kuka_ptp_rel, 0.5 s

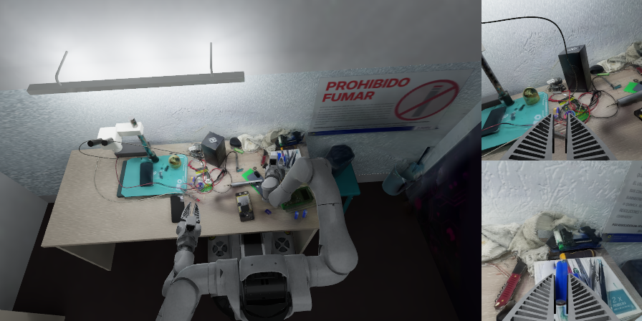R joints 23 0 -161 -110 156 55 -51, 658 -173 77, 81 -27 -52, -21 -96 17, 16. L joints 159 22 -19 -166 -13 27 10, 370 271 184, 93 -2 -37, -13 -95 -28, 17. Camera -146 49 1367, 53 -1 -85, -6 -100 -2

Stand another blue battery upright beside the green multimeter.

R: PTP_REL {A1 4.99, A2 -0.73, A3 0.00, A4 -6.13, A5 -0.29, A6 -2.47, A7 0.39}
R: GRIP(9.6)
L: GRIP(18.1)
